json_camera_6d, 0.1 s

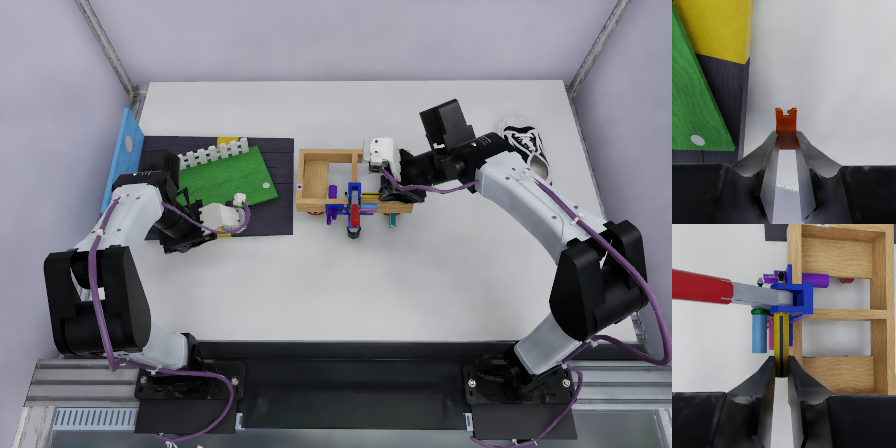R 89 -58 920, -75 20 63, 3 -94 34, 11. L -306 41 997, 17 34 93, 24 90 -37, 14. Camera 955, -2 -48 -88
{"right": {"position": [0.089, -0.058, 0.920], "rotation": [-0.657, -0.269, -0.705, 0.025, -0.942, 0.335], "gripper": 0.011}, "left": {"position": [-0.306, 0.041, 0.997], "rotation": [0.956, -0.284, -0.076, 0.237, 0.898, -0.371], "gripper": 0.014}}

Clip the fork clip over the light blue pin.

{"right": {"position": [0.091, -0.059, 0.921], "rotation": [-0.660, -0.270, -0.701, 0.030, -0.942, 0.334], "gripper": 0.000}, "left": {"position": [-0.267, 0.034, 0.983], "rotation": [0.847, -0.492, -0.202, 0.421, 0.853, -0.310], "gripper": 0.000}}
